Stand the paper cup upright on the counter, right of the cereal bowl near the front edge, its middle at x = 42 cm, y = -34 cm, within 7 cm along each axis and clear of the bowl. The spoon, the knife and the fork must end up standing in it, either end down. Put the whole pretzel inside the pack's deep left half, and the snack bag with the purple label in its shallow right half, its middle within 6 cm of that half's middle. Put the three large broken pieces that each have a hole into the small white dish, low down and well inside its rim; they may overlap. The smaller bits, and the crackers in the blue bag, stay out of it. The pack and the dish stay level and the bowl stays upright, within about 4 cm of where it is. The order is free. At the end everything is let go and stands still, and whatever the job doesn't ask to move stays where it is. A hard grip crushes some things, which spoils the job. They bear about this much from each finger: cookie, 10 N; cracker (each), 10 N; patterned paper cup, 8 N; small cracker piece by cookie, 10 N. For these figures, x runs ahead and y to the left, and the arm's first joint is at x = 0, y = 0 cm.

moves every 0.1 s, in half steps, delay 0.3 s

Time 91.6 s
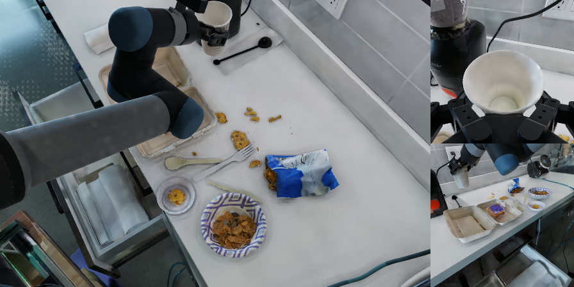C562 R503652408553558562576500436080

R634520254498534500500
R599518308500526500500
R609522248500534500500
R579518305500526502500
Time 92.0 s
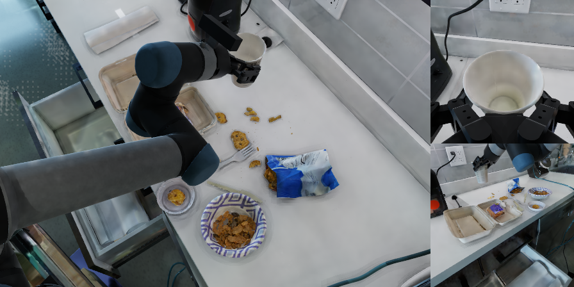C562 R522654383560558555568500427080

R582524248500534502500
R559520304500526502500
R557526252500534500500
R545530217500538500500
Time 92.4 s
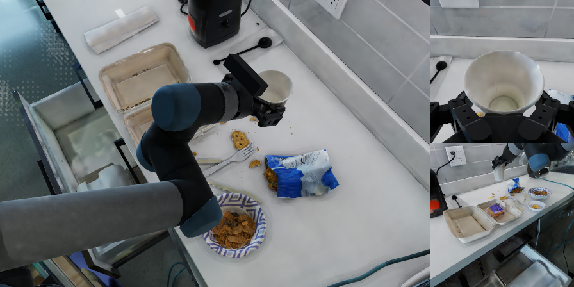C562 R535655357566558547558500419080

R531526265500532500500
R515528245500536500500
R497530242500538500500
R493524297500530500500
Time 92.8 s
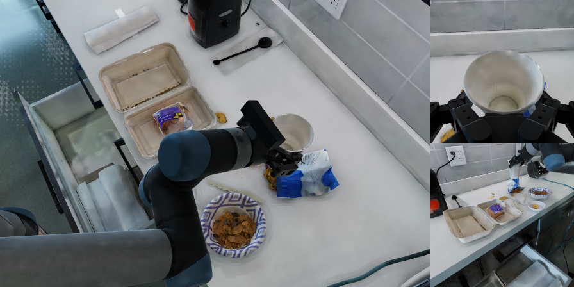C562 R542658328572558538547500412080

R481526296500532500500
R472526308500530500500
R465528319500530498500
R464526341500526498500
